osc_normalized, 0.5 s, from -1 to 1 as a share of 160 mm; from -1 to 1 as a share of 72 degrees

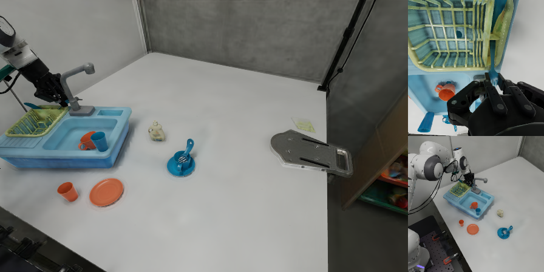R 616 379 136, 17 -24 -96, 92 39 7, 23. Camera 218 -364 564, 68 29 -67, 39 -92 1

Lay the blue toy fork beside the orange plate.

[-0.395, -0.133, 0.493, 0.061, 0.127, 0.304, 0.99]
